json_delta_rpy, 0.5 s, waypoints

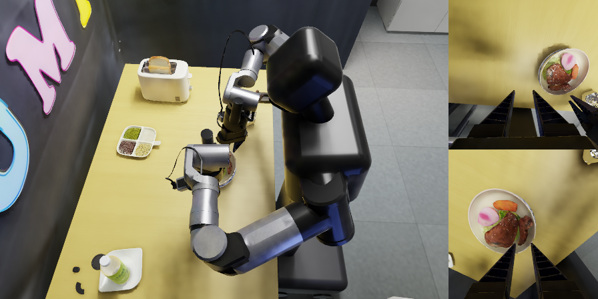R 234 -177 111, 15 7 -99, -88 -44 -17, 34. L 291 33 171, 4 -9 -100, 22 -97 10, 41. Camera 228 516 1183, 2 -55 -84, -100 -5 0

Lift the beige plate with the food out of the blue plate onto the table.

{"right": {"position": {"x": 41.0, "y": -38.8, "z": 40.2}, "rotation": {"roll": -6.3, "pitch": 6.8, "yaw": 20.3}, "grip": 0.32}, "left": {"position": {"x": -29.3, "y": -81.4, "z": -76.3}, "rotation": {"roll": -5.9, "pitch": -0.5, "yaw": 12.7}, "grip": 0.22}}
